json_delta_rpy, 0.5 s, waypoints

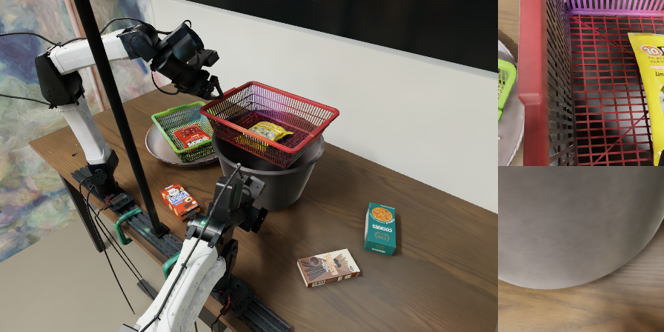R 191 -193 121, 83 24 -50, 16 -97 -20, 89. L 291 33 346, 71 -12 -69, -4 -99 14, 70. Camera -283 -571 759, 60 48 -64, 63 -77 1

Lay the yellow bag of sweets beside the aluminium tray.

{"left": {"position": {"x": 16.2, "y": -85.3, "z": 21.0}, "rotation": {"roll": -1.8, "pitch": 7.1, "yaw": -5.6}, "grip": 0.78}}
